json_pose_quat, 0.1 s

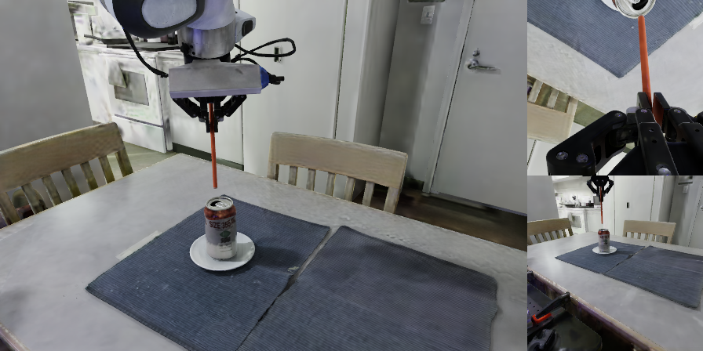R 601 86 281, 33 29 -90, -66 75 1, 7. Camera 107 -361 487, 75 50 -43, 55 -83 0
{"arm": {"position": [0.601, 0.086, 0.281], "rotation": [0.210, -0.343, 0.912, 0.083], "gripper": 0.007}}

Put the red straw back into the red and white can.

{"arm": {"position": [0.599, 0.086, 0.271], "rotation": [0.220, -0.334, 0.913, 0.084], "gripper": 0.000}}
